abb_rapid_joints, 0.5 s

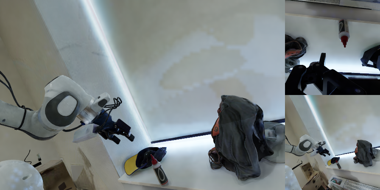R joints 12 -42 15 -172 7 157 8, 368 145 268, 44 7 -89, -18 98 -1, 87. Camera 59 -481 429, 61 79 -3, 71 -56 -43
MoveAbsJ [12.3,-42.2,14.9,-171.9,7.2,157.1,7.7], vmax, fine, tool0;
g_MoveTo 87.1;

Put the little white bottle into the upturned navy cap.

MoveAbsJ [19.7,-21.0,4.0,-175.8,8.4,188.2,-4.8], vmax, fine, tool0;
